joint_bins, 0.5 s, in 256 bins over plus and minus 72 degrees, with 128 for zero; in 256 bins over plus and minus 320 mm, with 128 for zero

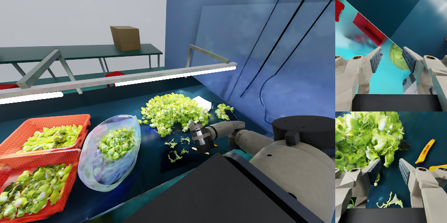R joints 147 -63 9 114 23 -124 -32, 420 -496 69, 37 -56 -74, -92 -30 -23, 38. L joints -106 -34 75 -108 -45 117 -31, 364 783 168, 12 23 -96, 53 -84 -14, 42. Base. Head -31 43. Camera 114 -30 678, 61 -42 -67, -53 -85 5

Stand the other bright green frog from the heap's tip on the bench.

124 133 128 118 121 144 122 127 128 128 128 128 128 128 128 145 128 128 128 128 128
